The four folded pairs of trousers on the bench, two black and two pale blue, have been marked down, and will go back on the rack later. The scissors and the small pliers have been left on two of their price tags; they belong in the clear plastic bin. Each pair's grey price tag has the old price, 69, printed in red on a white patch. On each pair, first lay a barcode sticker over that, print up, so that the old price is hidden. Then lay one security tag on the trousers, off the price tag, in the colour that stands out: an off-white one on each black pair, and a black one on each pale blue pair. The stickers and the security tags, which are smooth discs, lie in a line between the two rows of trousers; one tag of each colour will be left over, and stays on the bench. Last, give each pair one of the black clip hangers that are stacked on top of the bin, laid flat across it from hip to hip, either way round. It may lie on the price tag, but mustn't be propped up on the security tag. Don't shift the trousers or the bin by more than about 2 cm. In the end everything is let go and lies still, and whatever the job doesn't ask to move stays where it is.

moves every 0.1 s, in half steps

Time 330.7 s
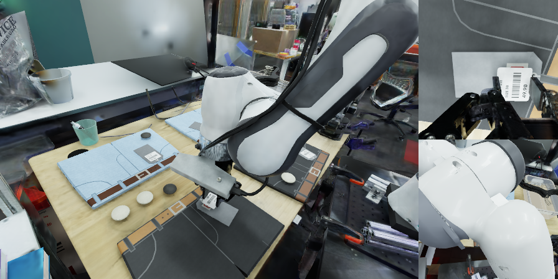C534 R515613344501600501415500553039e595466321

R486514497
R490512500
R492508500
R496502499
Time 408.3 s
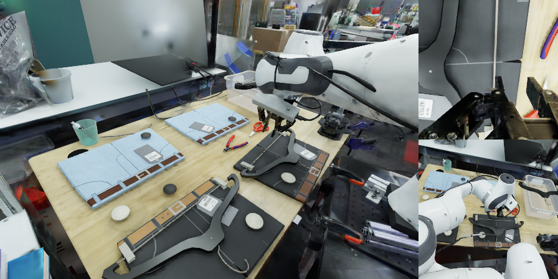C534 R568597415501598519423488563033e590507287

R505468587
R499474596
R496476598498494502500
R493474597498494502500
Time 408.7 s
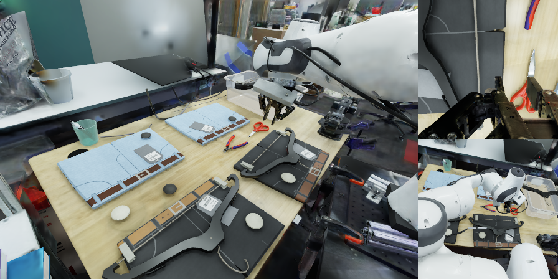C534 R570592429501598519425488565033e583506298

R491474594498492502500
R491474592496492501500
R489476592496492501500
R489476592496492501500
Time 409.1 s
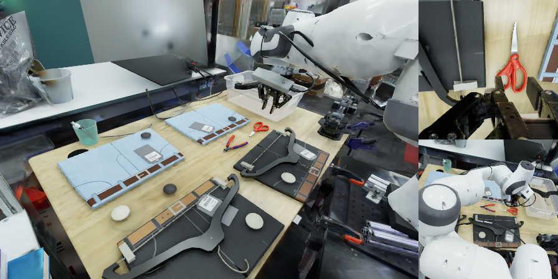C534 R571587443501598519425488565033e577505311

R489476592496492501500
R490476590496492501500
R488476590496492501500
R488478590496490501500
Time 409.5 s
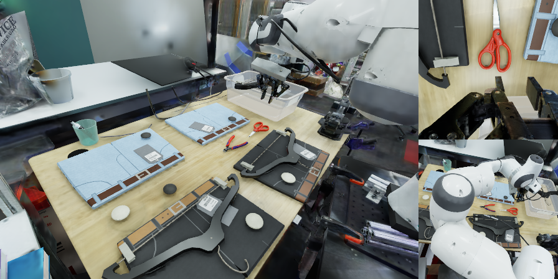C534 R572581457501598519425488565033e574504324

R486478589496490501500
R486480589496490501500
R486480589496490501500
R486482589496490501500
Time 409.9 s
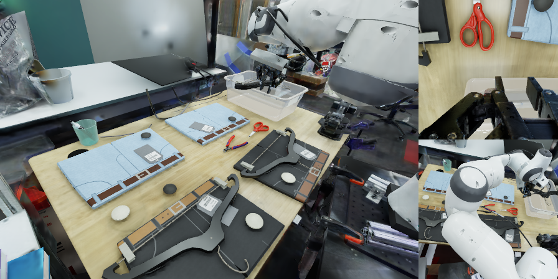C534 R573576471501598520425487565033e573503337

R486482589494490501500
R485484587494490501500
R484484589494490501500
R483486586494492501500
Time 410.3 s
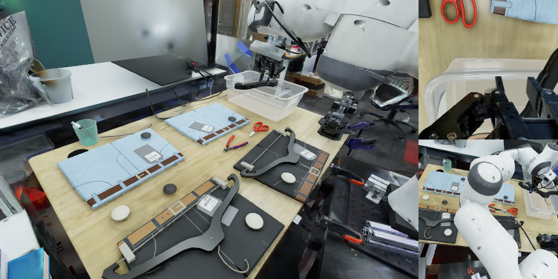C534 R574571483501598521425487565033e574503349

R481488586494492501500
R481488586494492501500
R479490585492494500500
R479492585492494500500
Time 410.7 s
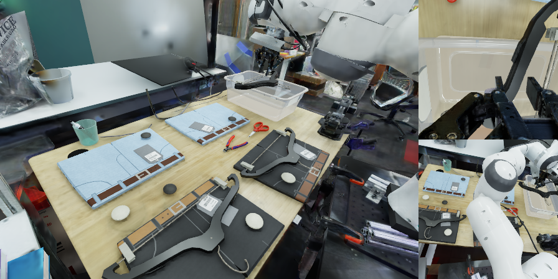C534 R575565499501598521424487564033e578502364

R477496585491496502500
R475498585491496502500
R473502584491496502500
R471514557491494502500
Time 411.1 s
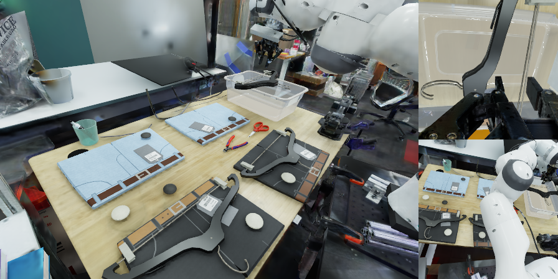C534 R576559513501598522425486564033e584502377

R468518550489494502500
R466522542489494502500
R465522539489496502500
R467528527489496502500
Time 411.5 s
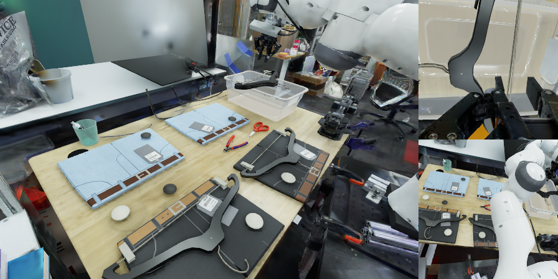C534 R576555521501598522425486564033e590502387

R470532522489496502500
R469534518489494502500
R470536514489494502500
R469538511489494502500
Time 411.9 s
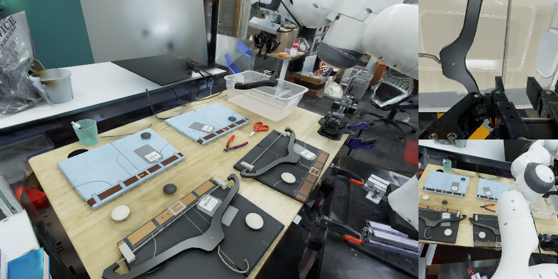C534 R576553526501597522425486564033e595503392

R472540508489494502500
R470542506489494502500
R472544504489496502500
R470546504489496502500
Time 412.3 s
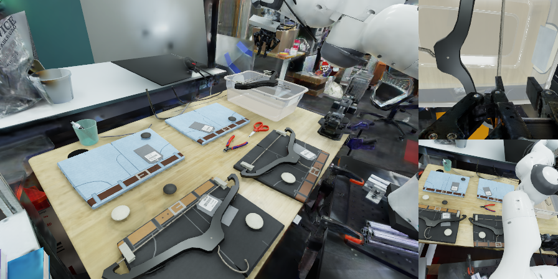C534 R576552529501597522425486564033e600503396

R472550498489496502500
R473552492489494502500
R472554488489494502500
R473556484489494502500
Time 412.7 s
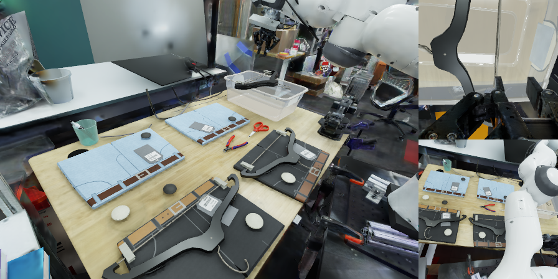C534 R576551530501597523425486564033e602503399

R473556484489496502500
R473556484489496502500
R480548489492496500500
R489534495
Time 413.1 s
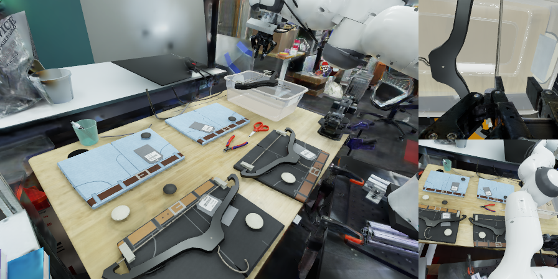C534 R573557528500598519423488563033e602504399

R496518499
R500504500
hold
R498494500
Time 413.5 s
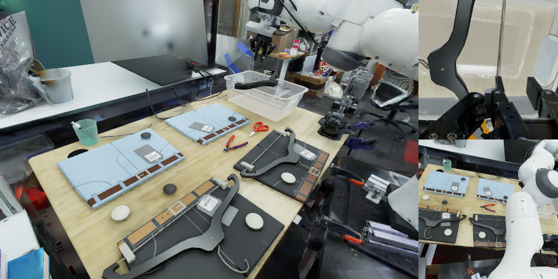C534 R573559528500598518423489563033e603506400

R498496498
R498496498
R498496498
R498496498
R498496498
R498496498
R498496498
hold
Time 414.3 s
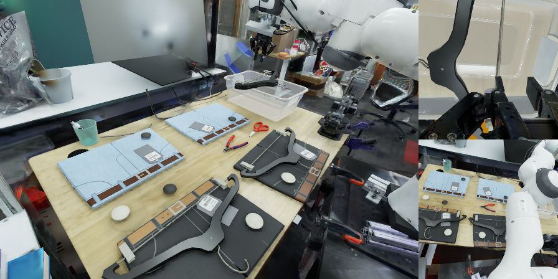C534 R573558528500598518423489563033e603505400

hold
hold
hold
hold
R500524498
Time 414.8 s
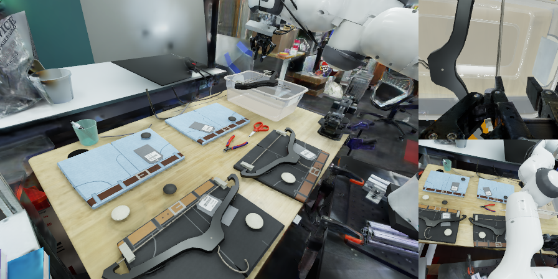C534 R572558528500598518423489563033e603505400

R500548498498500500500
R502570498498500498500
R502586500
R501572506
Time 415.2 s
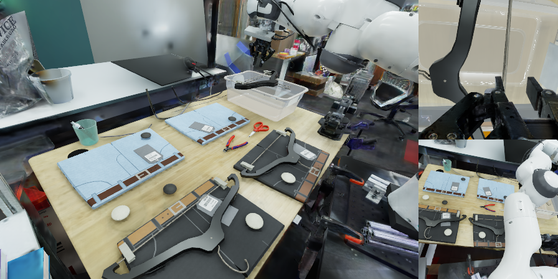C534 R573565526500599515424491565033e601508399

R501566513503498497500
R501558515
R500554516
R500544516
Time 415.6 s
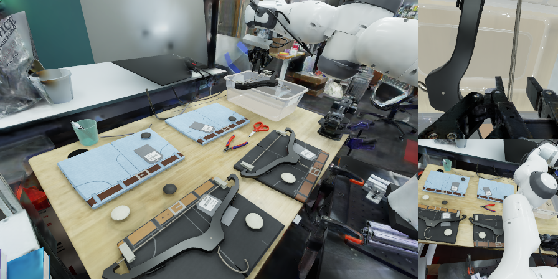C534 R573573526502599514424492565033e600511399

R500540518
R500536518
R500534518
R500534518
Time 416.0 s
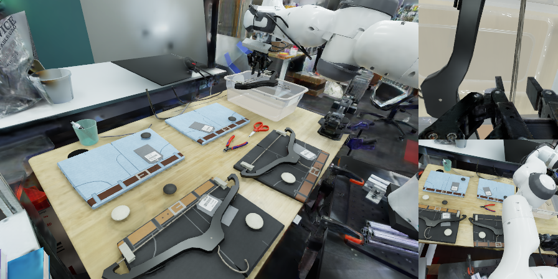C534 R573576526502599514424492565033e600513399

R499534520
R499534520
R501532521
R501526521
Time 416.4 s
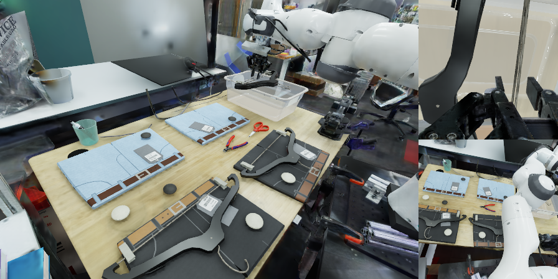C534 R573579526502599514424492565033e600514399

R499520520
R500516518
R498514518
R498514518e515500514
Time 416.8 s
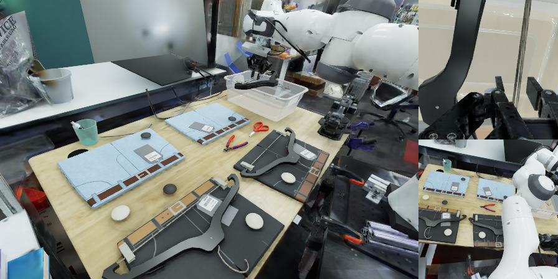C534 R573580527502599515424492565033e600515399

R498514518e515500514
R501510515
R502498509
R501488504
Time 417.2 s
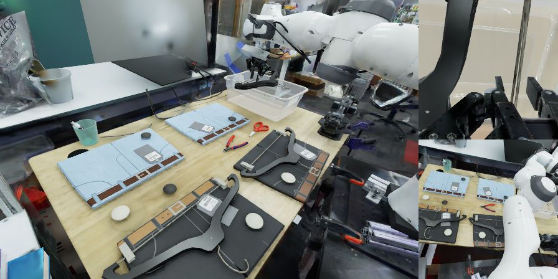C534 R573583529501599517424490564033e601515400

R500488500
R498494498
hold
R501506496
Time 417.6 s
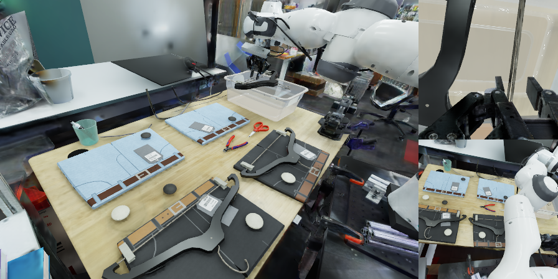C534 R572581529501599517423490563033e602514401

R503508497
R502506498
R504504499
R504502499
R504502499
R504502499
R504502499
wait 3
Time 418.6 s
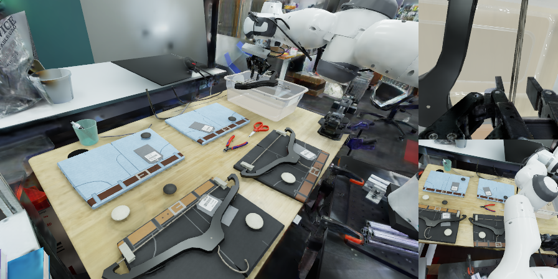C534 R573581529501599516423490564033e602514401

hold
hold
R500502500500500498468
R500500500500500500468
R500500500500500500470
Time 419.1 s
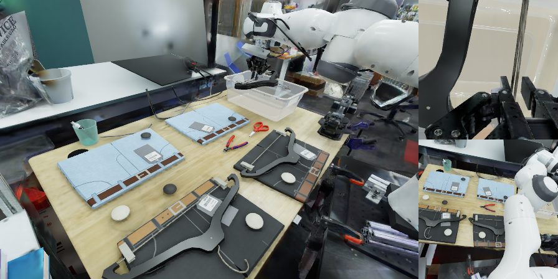C534 R573582529501599516423491564020e602514401

R500500500500500500480
R500498500500500500490
R500500500500500500495
R500500500500502500495
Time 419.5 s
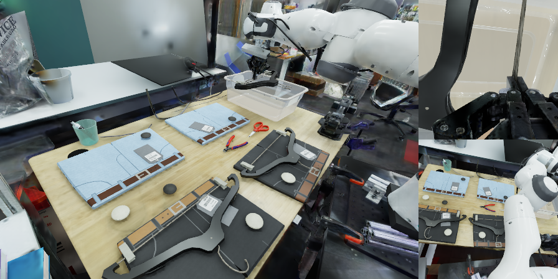C534 R573582529502599516423491564005e602514401

R500500500500502500495
hold
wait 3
R497472497
R495446497
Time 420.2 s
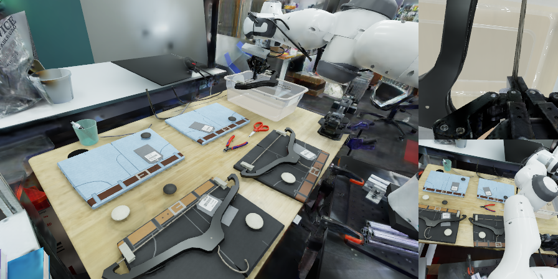C534 R573581529502599517424491564005e601514400

R477434483
R456428469
R435444452
R427464442
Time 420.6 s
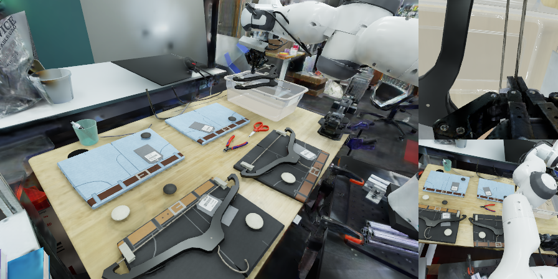C534 R567573526502598517424490564005e599511398

R426480436498502502496
R431490435
R434492436500504502496
R436490438
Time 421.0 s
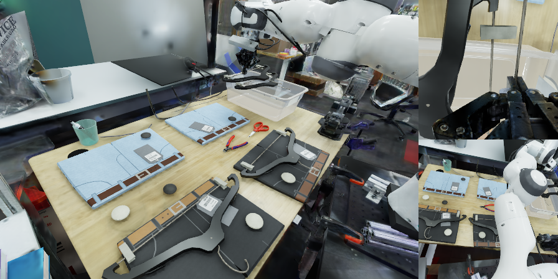C534 R554573516502599517424490565005e592510390

R438488441
R435486442
R435486444502504502496
R434486446
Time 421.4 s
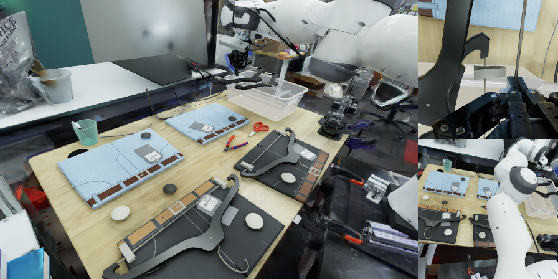C534 R543573507502599517425490566005e586510383

R434486446
R434486446502502502496
R434486446
R434488446502504502496
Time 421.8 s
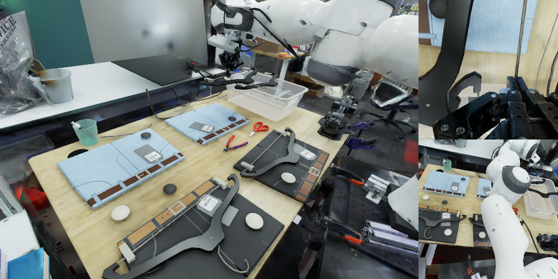C534 R532573498502598517426489567005e582510377

R434488446
R434488448
R434488448502502502496
R431488450
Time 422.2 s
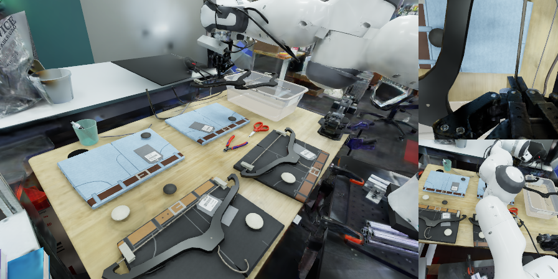C534 R522573490501598518427489568005e580510373

R429488449
R427488451502502502496
R427492451
R429498451
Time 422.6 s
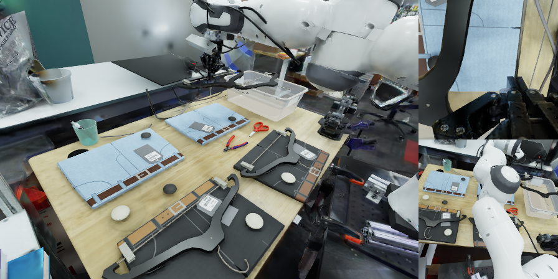C534 R510572481499598519429487569005e578510369

R429508451500502498496
R431516450
R434532454500502498496
R438544457
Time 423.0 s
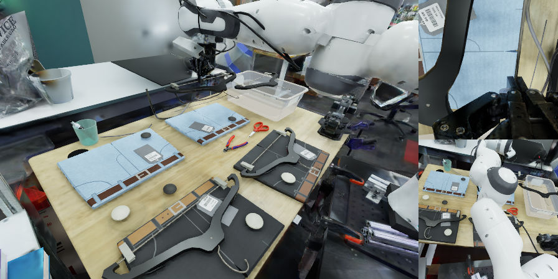C534 R499575473500598519430486570005e577512368

R454564469
R467576482502500500496
R480586498
R486590507503502505496
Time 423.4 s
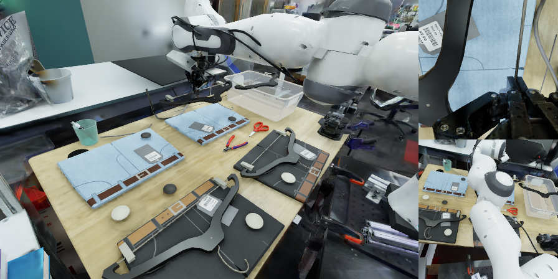C534 R496586469502598519430488570005e577518368

R493590513
R496588516501500506496
R495558513498498508496
R496552518498498508496e509510523
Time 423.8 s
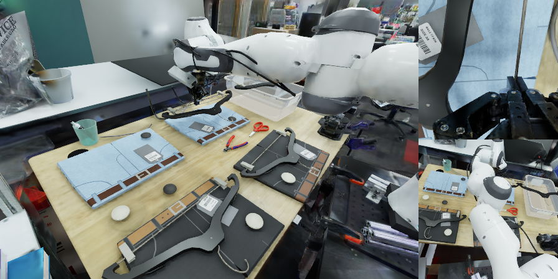C534 R498600470503598521431487571005e577524368

R496544518498498510496e511504525
R498540518498498508496
R495522513496498507496
R493514511499498506496
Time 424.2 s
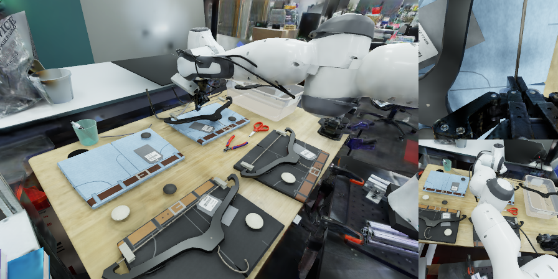C534 R499607472502598520432487572005e578526370

R492512510
R492514510
R493518511
R495518513
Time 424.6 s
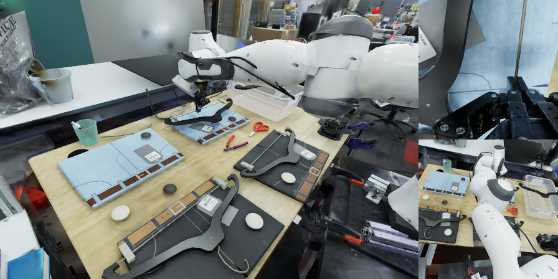C534 R500609473502598520432487572005e578527370

R495518513e512498527
R493518513e512496527
R490512510499496504496
R484498507497496505496
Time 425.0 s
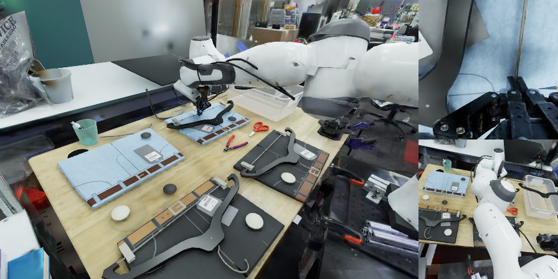C534 R501614474503598521431487571005e579528371

R483490504496496507496
R483488504496498507496
R483488502499498506496
R483490502499498506496
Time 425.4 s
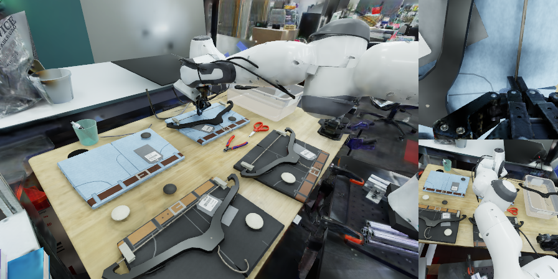C534 R501614474502598520431487571005e579528372

R483490502499498506496
R485490503499498506496
R491492502
R496496501
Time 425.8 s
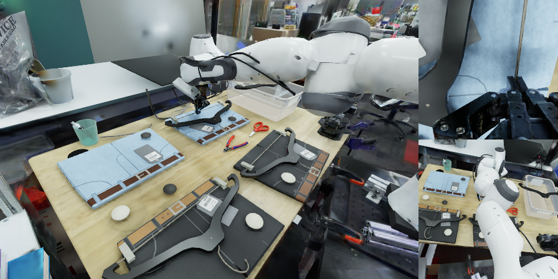C534 R499612475500598520431485571005e580527374

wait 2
R502504498
R504502499
R504502501
R504502501
R504502501
R504502501
R504502501
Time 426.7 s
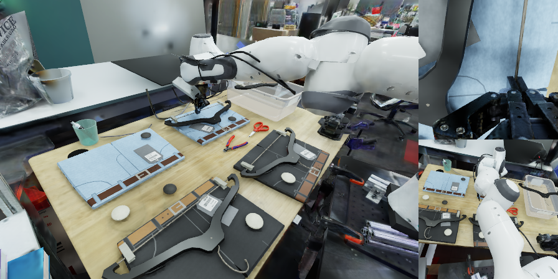C534 R499612474499598520431485571005e580526374

R504502501500500498528
R504502501500500498528
R504502501500500498526
R502502498500500500517
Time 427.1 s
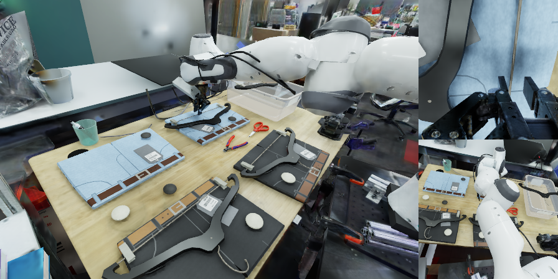C534 R499612475499598520431485571029e580526374

R502502498500500500507
hold
hold
hold
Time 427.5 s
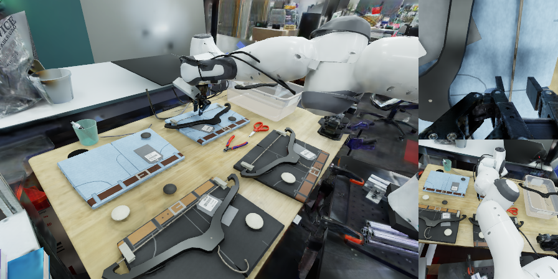C534 R499612475500598520431486571033e580526374

hold
hold
hold
hold
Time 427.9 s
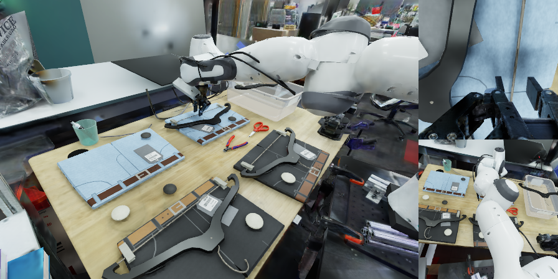C534 R499612474500598520431486571033e579526373

R500470500
R503442495
R511418498
R518404500
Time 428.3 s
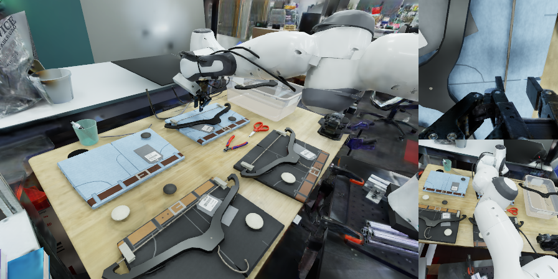C534 R500607476500598522430484570033e578524371

R535410510494500501500
R549420519492498498500
R560436532490498498500
R565446541490498498500
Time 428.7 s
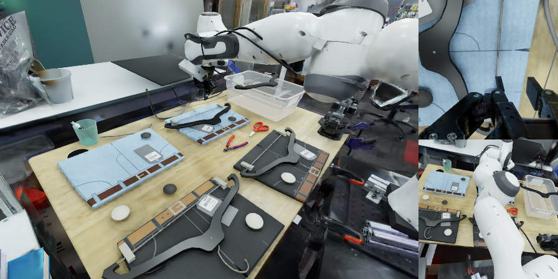C534 R506593481499597522430484569033e578516370

R564452545492498498500
R563452549492498498500
R561452549492498498500
R561450549492496498500
